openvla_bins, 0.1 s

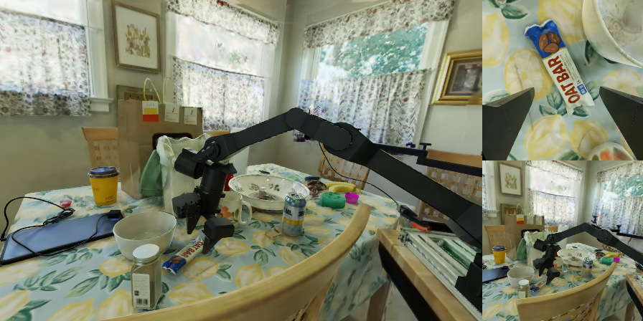R -109 199 550, -28 95 15, -59 -29 75, 84. Camera 356, 7 -97 -21

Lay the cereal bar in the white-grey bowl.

127 133 129 128 128 128 254
